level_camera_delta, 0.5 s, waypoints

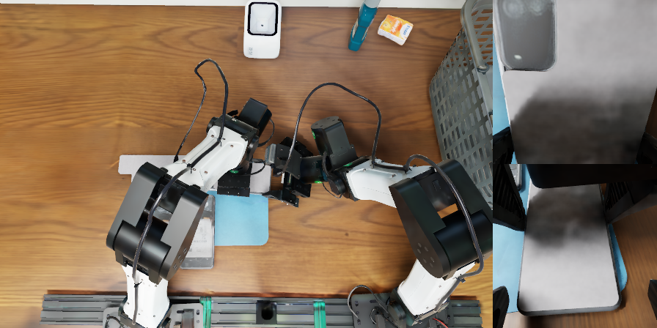R 52 893 262, -78 61 9, 13 1 99, 93. L -24 903 264, -1 100 0, 9 0 100, 76. Camera 919, 0 95 31, 100 0 0

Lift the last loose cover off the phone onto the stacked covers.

R484499497500497505501 L501503500499500500487
